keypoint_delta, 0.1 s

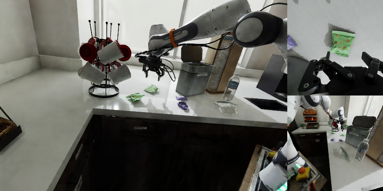R 97 299 945, 8 98 20, -89 -2 46, 89. Camera 389, 5 41 91, 99 -11 0

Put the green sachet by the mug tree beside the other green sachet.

R521491394498492567474496480
